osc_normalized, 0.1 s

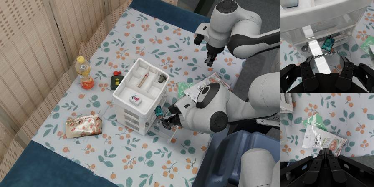R 298 -240 214, -2 0 -100, -13 -99 0, 1. L 375 39 148, 54 -26 -80, -46 -89 -2, 57. Camera 264 610 1327, 20 -46 -87, -92 -39 0

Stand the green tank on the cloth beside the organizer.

[0.000, 0.000, 0.000, 0.000, 0.000, 0.000, 0.99, 0.004, -0.004, -0.007, 0.000, -0.009, 0.003, -0.35]
